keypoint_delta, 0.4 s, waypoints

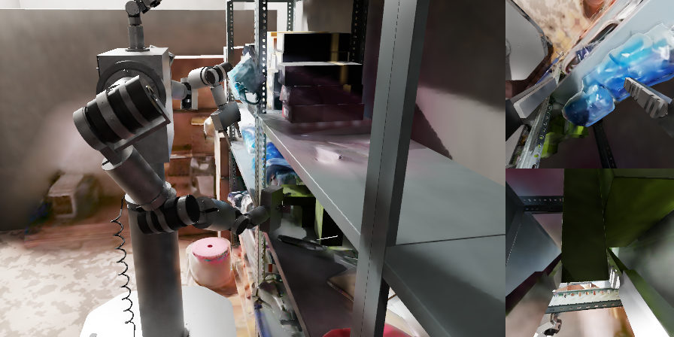R 127 606 1328, 57 8 82, -4 100 -7, 35. L -80 492 1724, 30 95 6, 50 -21 84, 78. Camera 702, 0 34 94, 100 0 0

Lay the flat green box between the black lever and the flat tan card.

R499495500500498498502486501 L500500500
